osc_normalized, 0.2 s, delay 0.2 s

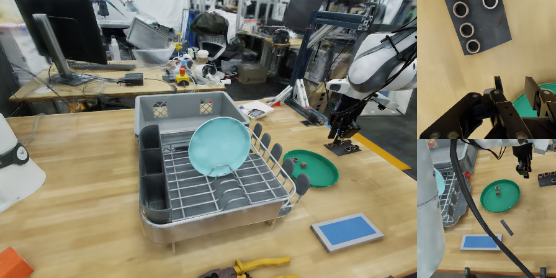R 609 -57 77, -1 0 -100, -98 18 1, 32. Camera 125 539 480, 79 -20 -58, -21 -98 5

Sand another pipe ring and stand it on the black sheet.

[-0.009, 0.159, -0.009, -0.004, -0.002, -0.129, 0.27]
